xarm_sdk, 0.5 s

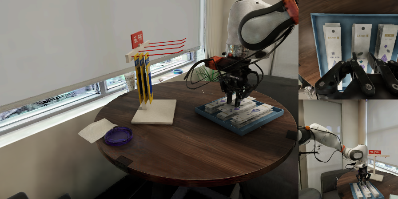R 571 -57 54, 2 0 -100, 96 -27 2, 32. Camera 302 626 386, 67 -63 -39, -71 -70 -9
arm.set_servo_cartesian([570.8, -56.8, 54.4, 178.7, -0.4, 74.2])
arm.set_gripper_position(311)

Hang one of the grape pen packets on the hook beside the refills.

arm.set_servo_cartesian([578.7, -41.1, 133.9, 174.1, -21.6, 64.2])
arm.set_gripper_position(0)
